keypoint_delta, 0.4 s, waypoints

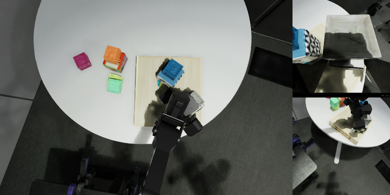R 156 821 54, 48 80 37, 61 0 -79, 86. Camera 942, 0 99 11, 100 0 0

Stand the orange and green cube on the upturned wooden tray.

R497494497
